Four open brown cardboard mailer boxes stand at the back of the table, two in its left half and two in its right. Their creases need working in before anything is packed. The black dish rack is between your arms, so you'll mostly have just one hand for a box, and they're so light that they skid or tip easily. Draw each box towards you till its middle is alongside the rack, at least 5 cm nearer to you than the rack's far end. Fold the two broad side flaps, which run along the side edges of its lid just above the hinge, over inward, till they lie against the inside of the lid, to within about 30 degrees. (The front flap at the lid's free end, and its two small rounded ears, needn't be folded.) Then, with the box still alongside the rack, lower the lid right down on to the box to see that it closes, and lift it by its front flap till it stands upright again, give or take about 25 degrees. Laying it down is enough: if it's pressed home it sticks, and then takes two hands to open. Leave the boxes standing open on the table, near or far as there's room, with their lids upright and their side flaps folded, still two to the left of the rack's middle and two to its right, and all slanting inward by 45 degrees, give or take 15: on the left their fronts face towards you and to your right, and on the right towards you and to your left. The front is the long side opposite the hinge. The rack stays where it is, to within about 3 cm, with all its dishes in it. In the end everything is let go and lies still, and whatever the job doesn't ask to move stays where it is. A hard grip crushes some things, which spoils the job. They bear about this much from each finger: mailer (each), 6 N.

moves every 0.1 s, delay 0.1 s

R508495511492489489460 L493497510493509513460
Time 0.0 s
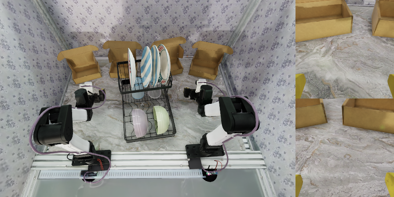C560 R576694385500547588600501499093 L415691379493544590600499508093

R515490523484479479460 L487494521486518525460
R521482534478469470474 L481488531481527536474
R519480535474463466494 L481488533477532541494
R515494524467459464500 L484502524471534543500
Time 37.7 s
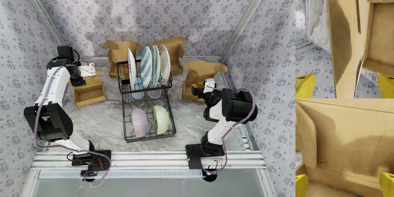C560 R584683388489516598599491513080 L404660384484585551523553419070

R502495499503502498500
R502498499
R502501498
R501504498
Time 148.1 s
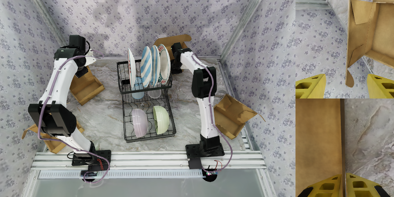C560 R550700423494595531519532407003 L404645383451575544554566448045

R546463511526506503500
R540466508527505503500
R534472499525505502500
R530474492524505501500
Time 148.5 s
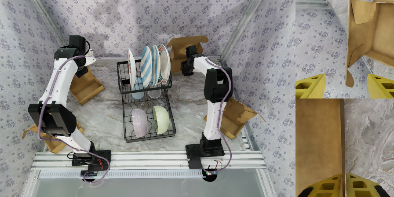C560 R566696420496589545510545411003 L404645383451575544554566448045

R525477486520504501500
R521478484517504501500
R514480482512503500500
R509483480508503500500
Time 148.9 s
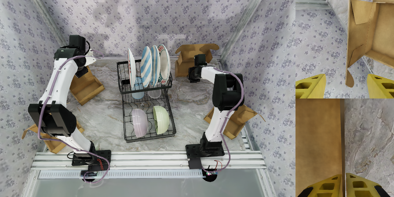C560 R576697409499585553503553415003 L404645383451575544554566448045

R504488474503503500500
R503493468499503501500
R504496462490503501500
R504498457481504501500
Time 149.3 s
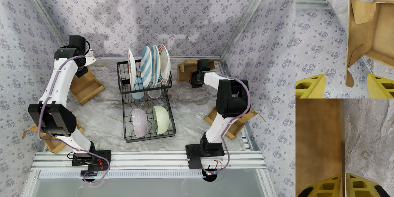C560 R577696400500586552503552414003 L404645383451575544554566448045

R503498456477504502500
R502495458476504502500
R502490461478504501500
R502490461478504501500
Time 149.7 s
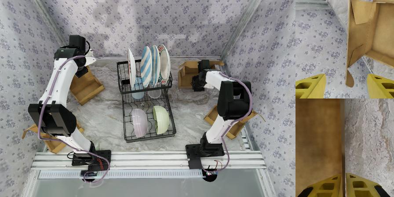C560 R578697389500595532501532405003 L404645383451575544554566448045

R502492460477504501500
R503493460476504501500
R503496465478504501500
R503501470478503501500
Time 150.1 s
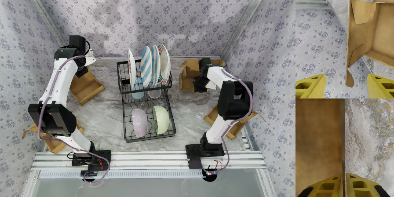C560 R578694381500599516499516401003 L404645383451575544554566448045

R502509479483503501500
R501513488488502501500
R501515492491502501500
R500516494492502501500
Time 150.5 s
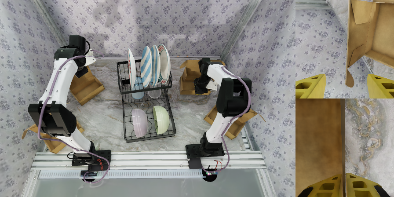C560 R579695377500600504497504400003 L404645383451575544554566448045

R500513494493502501500
R500510496495502500500
R500506496496502500500
R500506496496502500500
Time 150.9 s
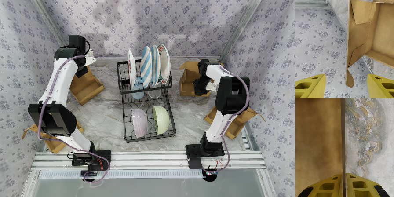C560 R579698376500600500497501400003 L404645383451575544554566448045

R500506496496502500500
R500506496496502500500
R500506496496502500500
R500505496496502500500
R500504496497501500500
R500501497
R500499498
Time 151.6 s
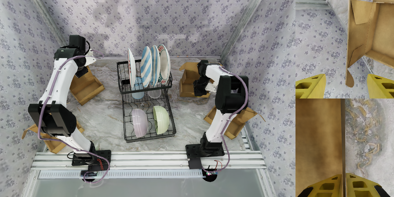C560 R579700376500600498496498400003 L404645383451575544554566448045

R500499498
R500499498
hold
hold
hold
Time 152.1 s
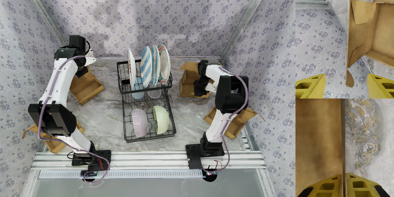C560 R579700375500600498496498400003 L404645383451575544554566448045

hold
hold
R500500500500500500533
R500500500500500500533
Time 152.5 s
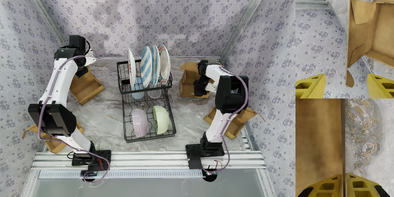C560 R579700375500600497496497400017 L404645383451575544554566448045

R500500500500500500518
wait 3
R500493502505500500500
R500486505511500499500
R498477503514500499500
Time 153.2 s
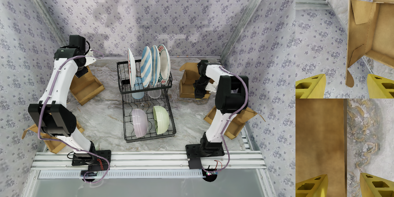C560 R579700375500600498496498400035 L404645383451575544554566448045

R497468501518500498500
R494459503521500497500
R491455504522500496500
R490459510524495491525
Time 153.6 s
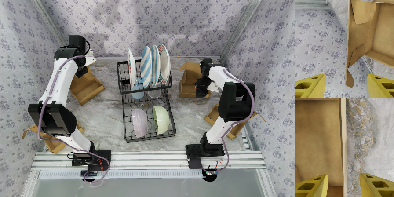C560 R579689374501599513495513401035 L404645383451575544554566448045

R489463515525491486525
R490473519525484479513
R490479523526477474500
R488483524526472471500
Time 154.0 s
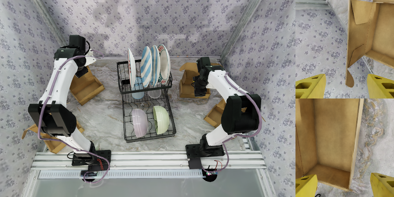C560 R574682375509595530508529405059 L404645383451575544554566448045

R487481526527470470500
R485476528528469470500
R484473529529468470500
R482470528530467470500
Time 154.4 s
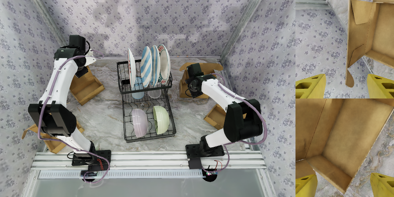C560 R568682378519585549544537418059 L404645383451575544554566448045

R481469527530467470500
R479466526531466471500
R477463526532466471500
R475462524532465471500
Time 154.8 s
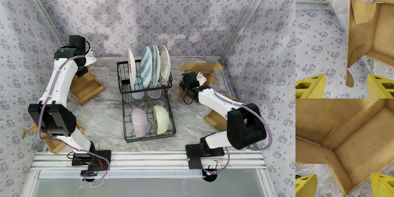C560 R563682381517570569578533447059 L404645383451575544554566448045

R473460522533465471500
R479471515527465469500
R483482508521465467500
R486481507517474476500
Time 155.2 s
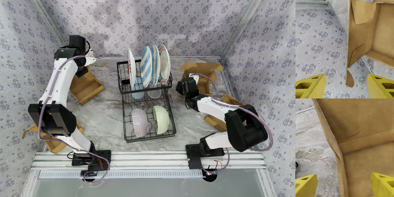C560 R558683383509555583597513481059 L404645383451575544554566448045

R488477508515483486500
R488473510514490495500
R490476508513493499500
R492479506511495501500
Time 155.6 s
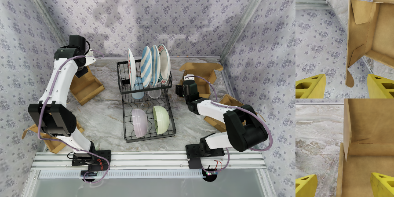C560 R557683383504551586600496497059 L404645383451575544554566448045

R492480506511496502500
R493481505510497502500
R495482505509498503500
R496483505508498503500
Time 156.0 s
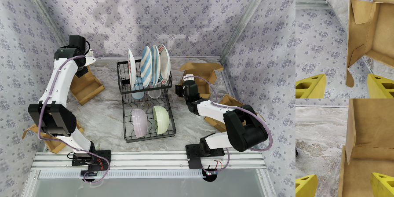C560 R556681384502548588600496500059 L404645383451575544554566448045

R497486504507499503500
R498492503504500502500
R499497501
hold
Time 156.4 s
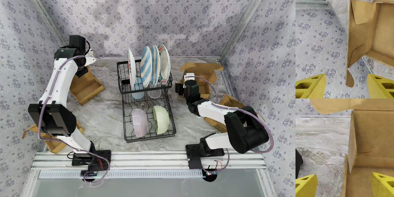C560 R555678385500542591600498501059 L404645383451575544554566448045

hold
hold
R502501508500499500491
R504501515500498500491
R506500523500498500495
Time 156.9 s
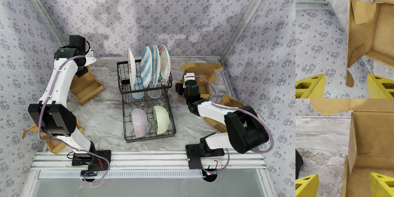C560 R555677385499542591600499502051 L404645383451575544554566448045

R508500528500498499500
R507495531502497500500
R505493532503497500500
R503494528503497500479
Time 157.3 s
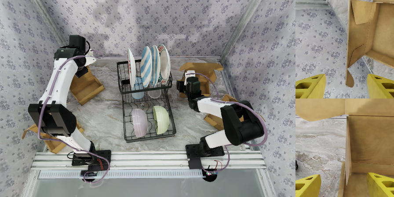C560 R557679392498542591600499503051 L404645383451575544554566448045

R501495524502498500479
R500495521502499500489
R501496520
R502497517501500499485
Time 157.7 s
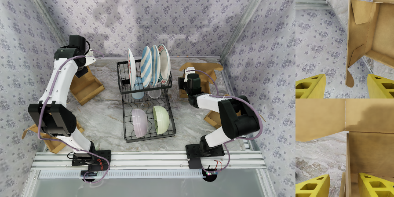C560 R556678396496541591600499505030 L404645383451575544554566448045

R503498513501500499485
R504498510500500499493
R504498509
R504498509
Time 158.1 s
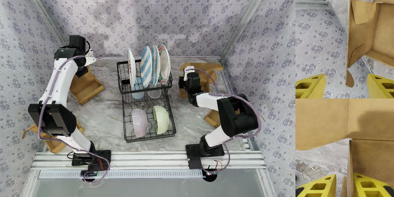C560 R556678397495541591600499506016 L404645383451575544554566448045

R504499509
R503501507
R502504503
R501503501
